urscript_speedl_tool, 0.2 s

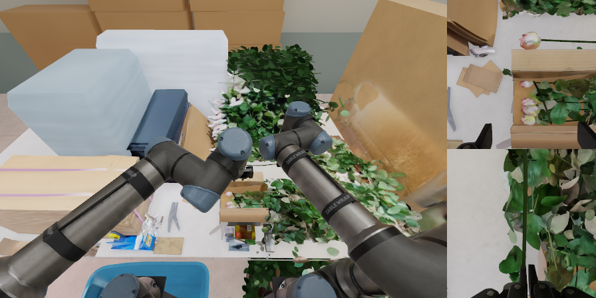R 261 679 535, 0 100 0, 0 0 -100, 5. L 24 573 386, -1 94 34, 100 0 1, 87. Camera 947, 0 73 68, 100 0 0

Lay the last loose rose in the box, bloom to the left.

speedl(in_tool([-0.007, 0.135, -0.089, 0.00, 0.00, 0.00]), a=5) # right
rq_move(244) # right
speedl(in_tool([0.000, 0.000, 0.000, 0.00, 0.00, 0.00]), a=5) # left
rq_move(0) # left
